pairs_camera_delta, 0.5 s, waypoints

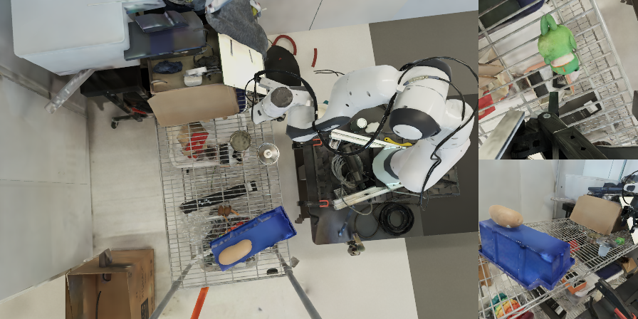R 107 -185 1434, -9 5 99, 94 32 7, 65. Camera 1524, 0 -9 -100

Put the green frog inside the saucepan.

position x=-20 y=-43 z=+19 rotation rx=-0.8 ry=-3.9 rz=-17.9 grip=+1
